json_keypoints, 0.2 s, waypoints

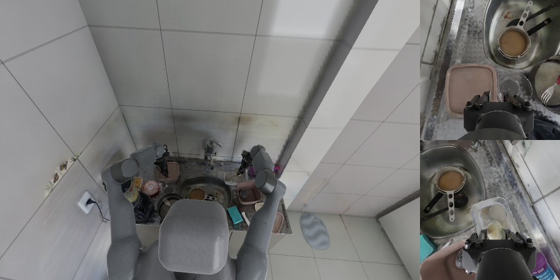R 681 -262 251, 10 28 -95, 94 -33 0, 38. L 605 264 266, 3 -13 -99, -97 -23 0, 30. Camera -97 -69 1400, 69 3 -72, 7 -100 3
{"right": {"points": [669.1, -295.7, 365.8, 653.4, -252.4, 251.3, 707.9, -271.4, 251.2]}, "left": {"points": [601.0, 279.4, 384.4, 580.7, 257.9, 265.4, 629.6, 269.4, 265.6]}}

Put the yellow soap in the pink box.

{"right": {"points": [649.7, -308.0, 375.5, 641.3, -267.8, 260.4, 683.8, -284.8, 260.4]}, "left": {"points": [601.2, 279.2, 384.6, 580.9, 258.1, 265.6, 629.5, 269.5, 265.8]}}
